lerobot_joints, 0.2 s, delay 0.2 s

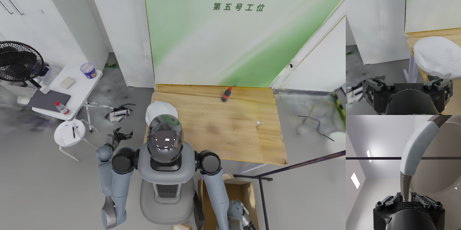R joints -125 73 53 76 -121 30 -85, -446 -648 56, -78 -62 1, -1 -1 -100, 17. L joints 108 -80 -73 -135 -15 34 44, 305 328 143, 79 -23 -57, -26 -96 2, 103. Camera -176 -24 1310, 47 0 -88, 3 -100 2
{"right_j1.pos": -125.0, "right_j2.pos": 73.5, "right_j3.pos": 52.6, "right_j4.pos": 76.2, "right_j5.pos": -120.8, "right_j6.pos": 30.1, "right_j7.pos": -85.2, "right_grip.pos": 17, "left_j1.pos": 108.3, "left_j2.pos": -80.2, "left_j3.pos": -72.6, "left_j4.pos": -134.8, "left_j5.pos": -14.9, "left_j6.pos": 33.7, "left_j7.pos": 43.8, "left_grip.pos": 100}

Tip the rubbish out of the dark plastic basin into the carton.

{"right_j1.pos": -109.2, "right_j2.pos": 78.4, "right_j3.pos": 60.8, "right_j4.pos": 57.0, "right_j5.pos": -140.2, "right_j6.pos": 37.6, "right_j7.pos": -87.5, "right_grip.pos": 0, "left_j1.pos": 108.3, "left_j2.pos": -80.2, "left_j3.pos": -72.6, "left_j4.pos": -134.8, "left_j5.pos": -14.9, "left_j6.pos": 33.7, "left_j7.pos": 43.8, "left_grip.pos": 100}
